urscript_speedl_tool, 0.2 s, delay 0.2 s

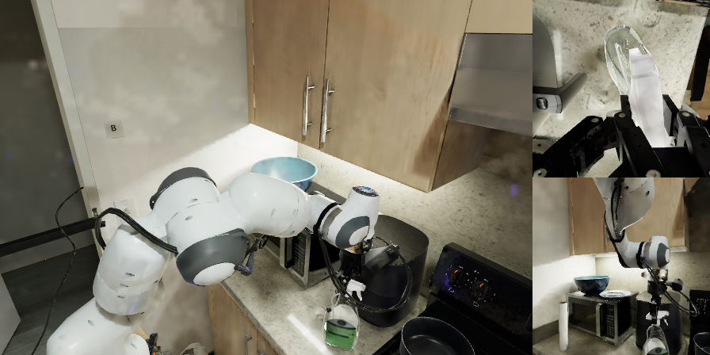R 242 722 760, -3 100 5, -74 1 -67, 32. Camera 986, 0 42 91, 100 0 0

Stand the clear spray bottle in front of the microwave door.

speedl(in_tool([-0.148, 0.025, 0.003, 0.02, -0.01, 0.37]), a=5)
rq_move(255)
